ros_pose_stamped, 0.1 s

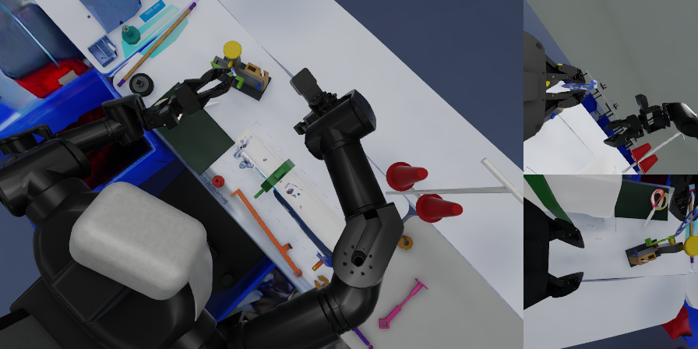R 526 -10 170, 8 24 -97, 99 -9 6, 61. L 442 228 233, 94 -32 15, -19 -82 -54, 14. Camera 263 -78 1104, 5 5 -100, 71 -70 0
right_pose: {position: {x: 0.5257, y: -0.0095, z: 0.1695}, orientation: {x: -0.729, y: -0.673, z: -0.114, w: 0.062}}
right_gripper: {position: 0.0609}
left_pose: {position: {x: 0.4420, y: 0.2275, z: 0.2329}, orientation: {x: -0.586, y: 0.284, z: -0.753, w: 0.093}}
left_gripper: {position: 0.0136}

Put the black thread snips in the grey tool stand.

right_pose: {position: {x: 0.5258, y: -0.0096, z: 0.1694}, orientation: {x: -0.729, y: -0.672, z: -0.114, w: 0.062}}
right_gripper: {position: 0.0618}
left_pose: {position: {x: 0.4613, y: 0.2281, z: 0.2310}, orientation: {x: -0.625, y: 0.177, z: -0.755, w: 0.093}}
left_gripper: {position: 0.0000}
